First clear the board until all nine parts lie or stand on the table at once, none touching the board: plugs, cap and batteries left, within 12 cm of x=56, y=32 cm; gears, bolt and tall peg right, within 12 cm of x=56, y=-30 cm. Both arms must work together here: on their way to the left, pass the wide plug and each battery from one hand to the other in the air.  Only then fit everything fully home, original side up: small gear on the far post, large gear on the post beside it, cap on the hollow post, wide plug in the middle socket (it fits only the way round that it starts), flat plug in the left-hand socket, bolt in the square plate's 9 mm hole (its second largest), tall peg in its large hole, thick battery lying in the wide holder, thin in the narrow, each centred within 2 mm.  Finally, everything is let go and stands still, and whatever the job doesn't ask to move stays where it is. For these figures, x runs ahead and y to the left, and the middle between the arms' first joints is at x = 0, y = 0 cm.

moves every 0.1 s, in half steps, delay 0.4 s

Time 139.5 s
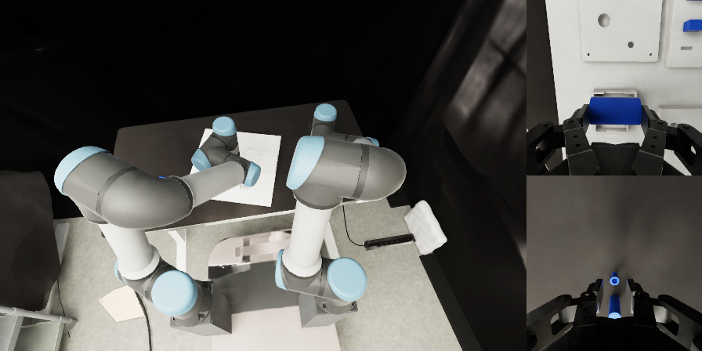C557 R554753431500600500599500486028 L469750413500600500514500599055

L504506498
L504504498
L504504500
L504502500
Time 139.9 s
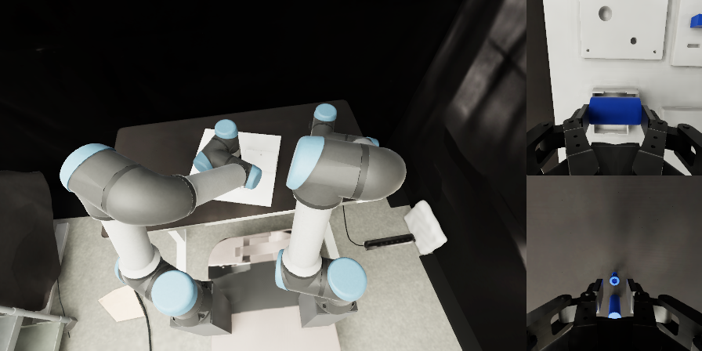C557 R554753431500600500599500486028 L469753413500600500513500599055

hold
hold
hold
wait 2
L498504500
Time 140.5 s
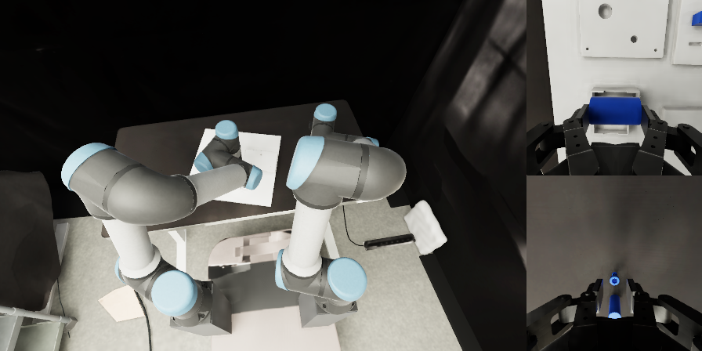C557 R554753431500600500599500486028 L470753413500600500514500599055

L498508500
L498512498
L498514498
L498514498
L498514498
L498514498
L498514496
L498516496
L498516496
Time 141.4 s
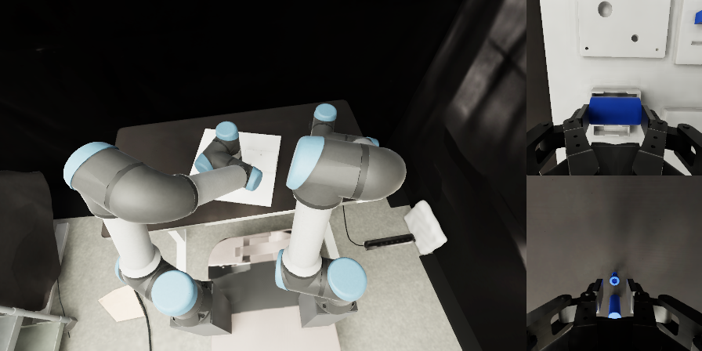C557 R554753431500600500599500486028 L470755412500600500514500599055

L498516498
L500516500
L500516500
L500514500
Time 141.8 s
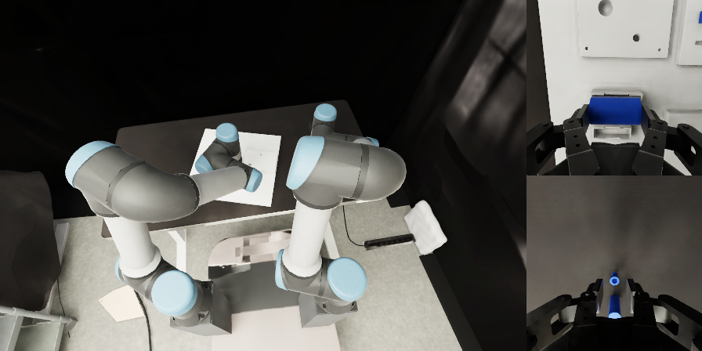C557 R554753431500600500599500486028 L469757412500600500514500599055

L498510500
L498508500
L498504500
hold
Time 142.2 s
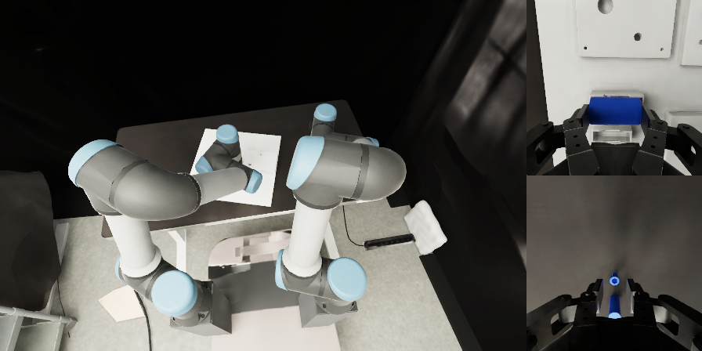C557 R554753431500600500599500486028 L470758412500600500514500599055

hold
hold
L498500500500500500514
L498500500500500500513
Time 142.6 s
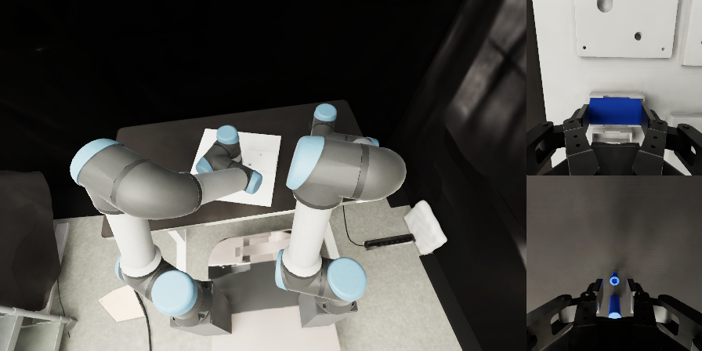C557 R554753431500600500599500486028 L470759412500600500514500599055

L498500500500500500513
L498500500500500500513
L498500500500500500513
hold
hold
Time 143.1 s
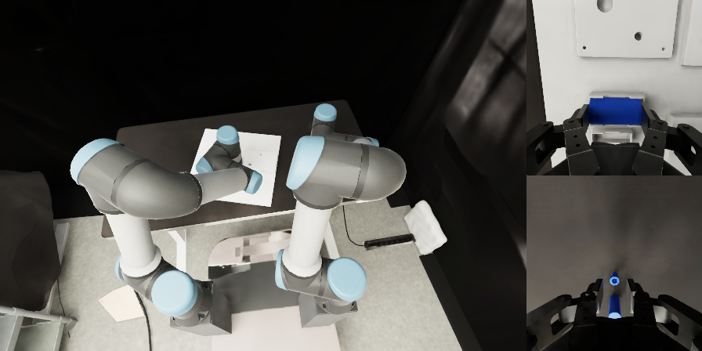C557 R554753431500600500599500486028 L470759412500600500514500599055

hold
hold
L502486500
L502474500
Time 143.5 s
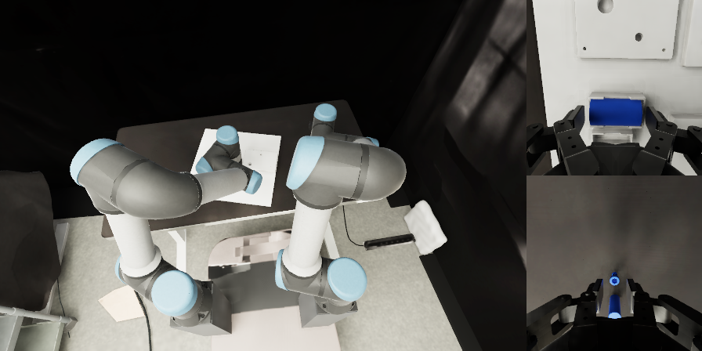C557 R554753431500600500599500486028 L469759412500600500514500599068

L492446499500504500500
L484422503502510500500
L443418506502532500500
L405424511502554500500
L361444513502578500500
L326464517500596500500
L304480517500608498500
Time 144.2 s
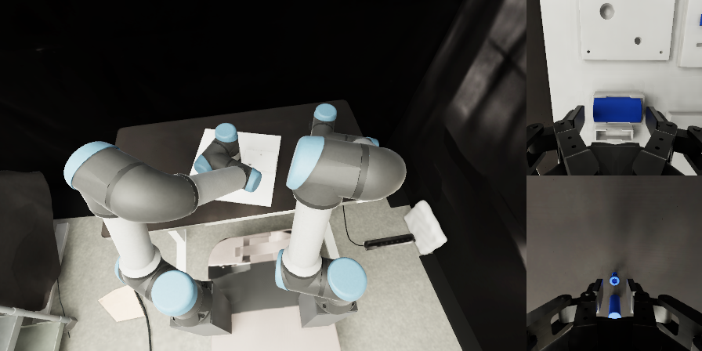C557 R554753431500600500599500486028 L468753412500600500517500599068

L292490516500616498500
L286494518500620498500
L284496517500620498500
L282500517500622500500
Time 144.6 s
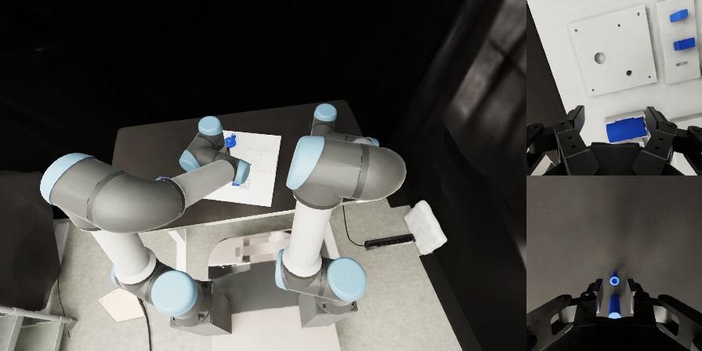C557 R554753431500600500599500486028 L450748413500600500548500588068

L282502517500622500500
L286510516502620500495
L288518516502616500495
L327536513500596500494
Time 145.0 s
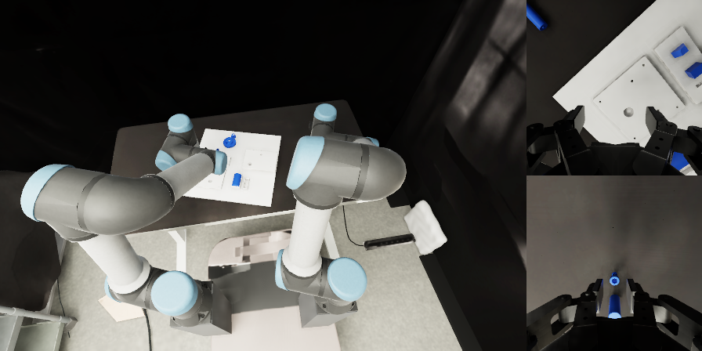C557 R554753431500600500599500486028 L428747415500600500580500559068

L363552511500576500490
L409556509500550500500
L445554506500530500500
L471540506500516500500
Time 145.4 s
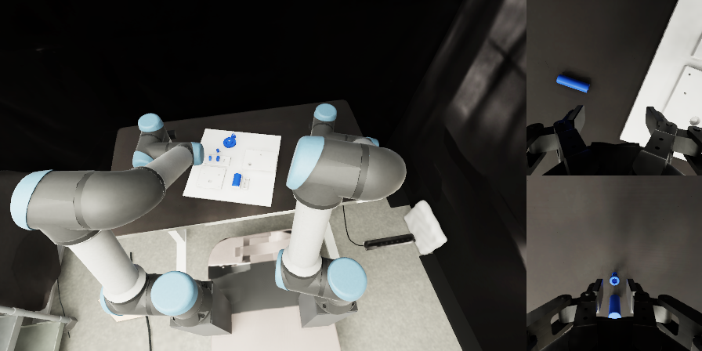C557 R554753431500600500599500486028 L402749417500600500599500513067

L486528505502506500500
L494518504502502500505
L498510502500500500505
L500506502500500500505
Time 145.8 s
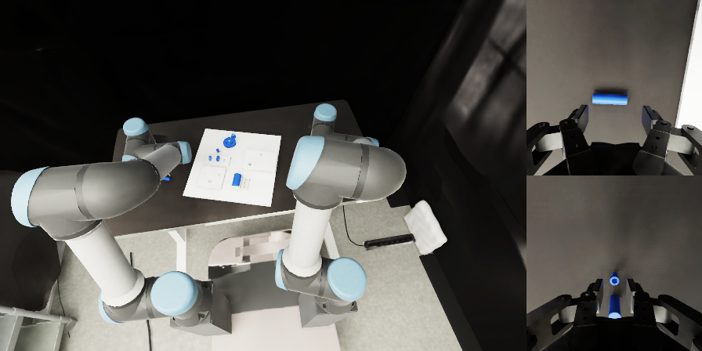C557 R554753431500600500599500486028 L389756417500600499599500488058

L500504502500500500505
hold
hold
hold
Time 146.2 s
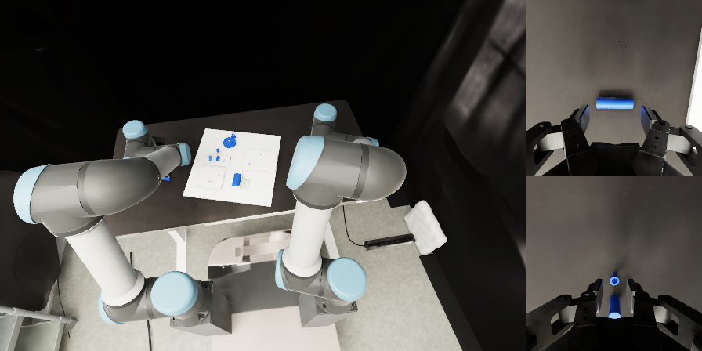C557 R554753431500600500599500486028 L388757418500600500599500487060

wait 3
L500510500
L500520500
L500530500
L500536498
L500532498
L500526498
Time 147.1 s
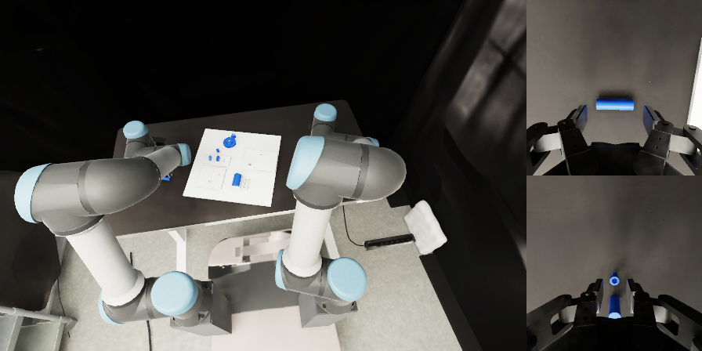C557 R554753431500600500599500486028 L388758418500600500599500487063

L500518496
L500512496
L500508496
L500504496
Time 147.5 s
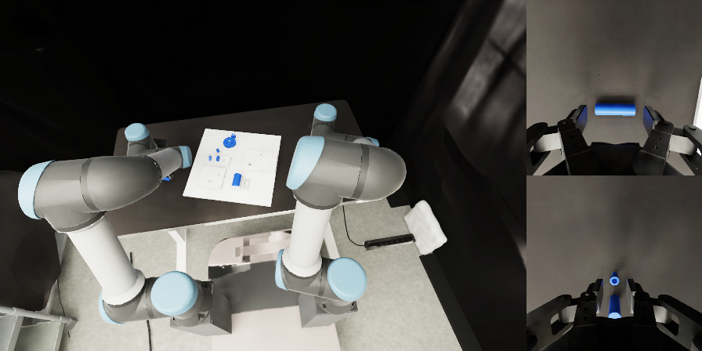C557 R554753431500600500599500486028 L388762418500600500599500487063

L500502496498500500460
L500502496498500500460
L500500498500500500460
hold
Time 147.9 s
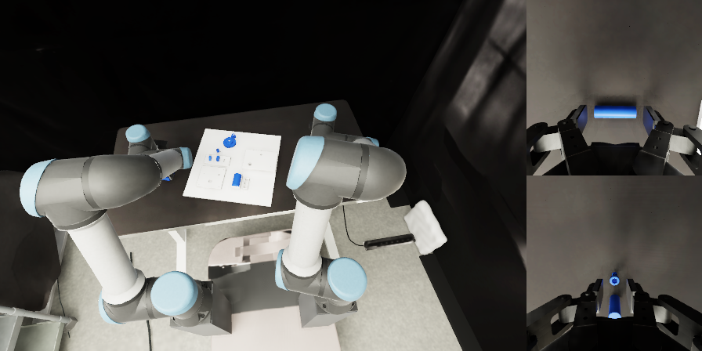C557 R554753431500600500599500486028 L388763418500600500599500487063

L500498500500500500460
L500498500500500500460
L500498500500500500460
L500498500500500500460
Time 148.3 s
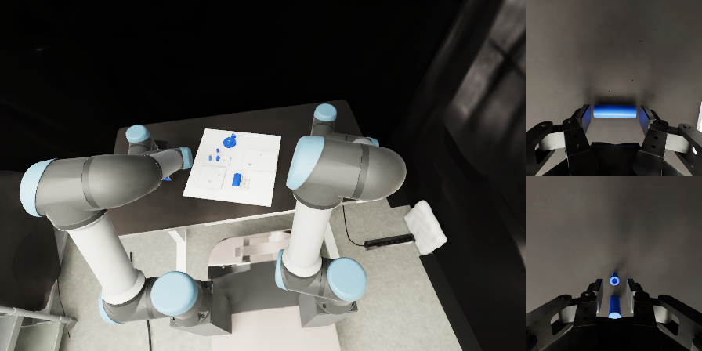C557 R554753431500600500599500486028 L388764418500600500599500487046

L500488500
L500476500
L504444498500498500490
L510416501500494500490
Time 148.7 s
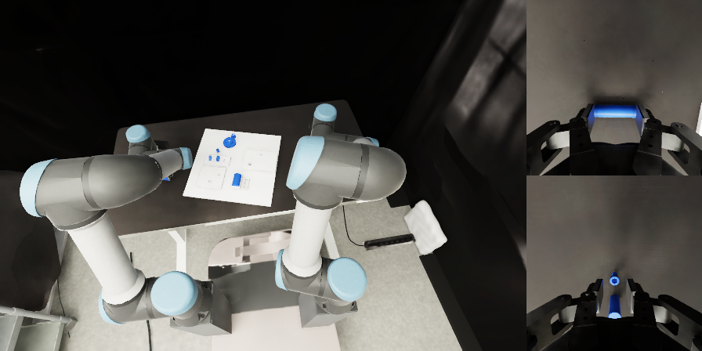C557 R554753431500600500599500486028 L388764418500600500599500487046

L544402499502478500490
L578400498502462500490
L625418496502440500490
L659436492502424500490
L685454488502412500490
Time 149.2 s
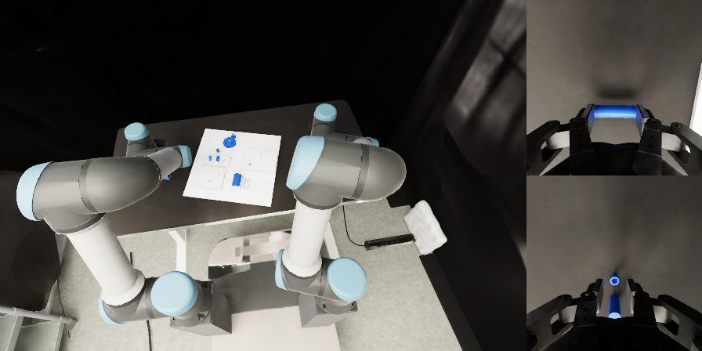C557 R554753431500600500599500486028 L389758417500600499599500488046

L700466485502404500490
L708474482502400500490
L712478482500398500490
L714480480500398500490
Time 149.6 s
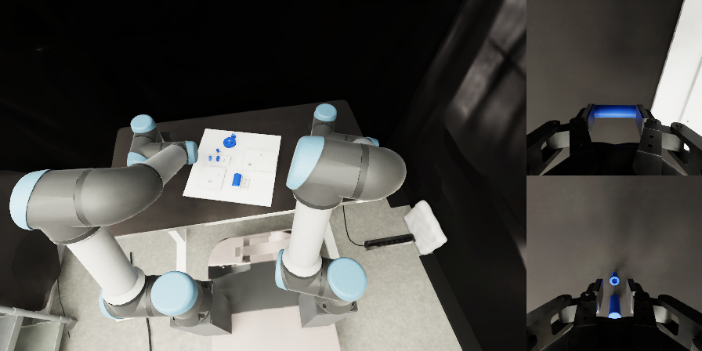C557 R554753431500600500599500486028 L404749416500600499599500514045

L714480480500398500490
L714480480500398500490
L714480478502398500490
L712486478502398500490
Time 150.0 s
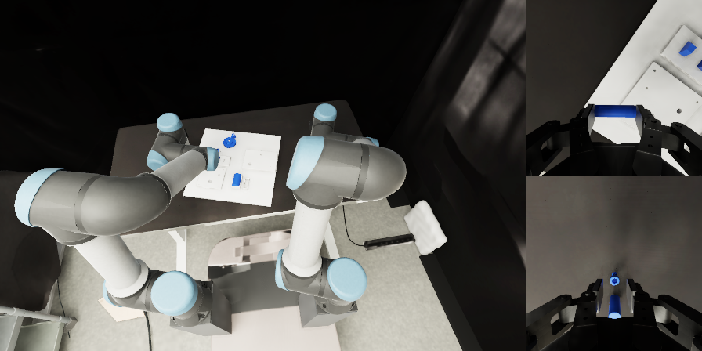C557 R554753431500600500599500486028 L428746415500600500584500554045

L712492480502398500490
L686514484502412500490
L659538488502426500490
L611560493502448500490
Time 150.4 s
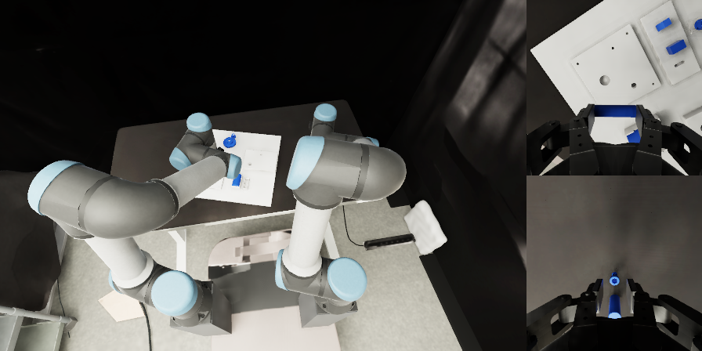C557 R554753431500600500599500486028 L454745412500600499554501584045

L573576496502468498490
L542570499500482498490
L524562500500492498490
L514544499
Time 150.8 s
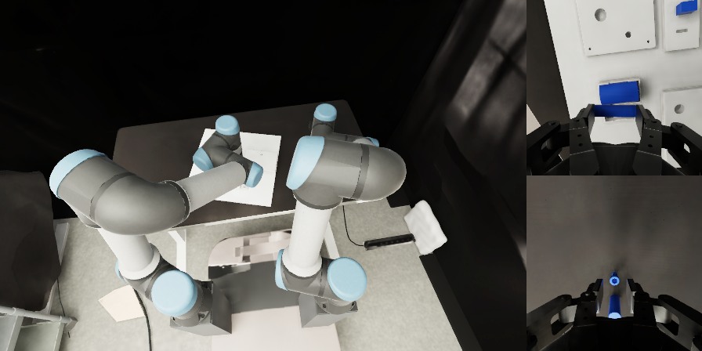C557 R554753431500600500599500486028 L475747410499600500521501598045

L508532499
L506518498
L504510500
L504506500
